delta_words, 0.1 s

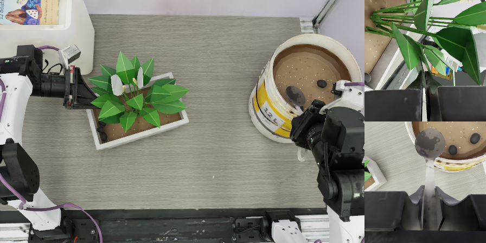R 302 708 237, 9 61 79, 95 19 -25, 15. L -186 826 322, 93 37 9, 37 -93 -4, 0. Camera 1054, 4 95 31, 100 -4 0

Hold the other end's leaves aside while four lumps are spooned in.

R right 18 up 5 away 29 tipaway 5 cw 8 tipleft 10 close 15 L right 0 tipaway 0
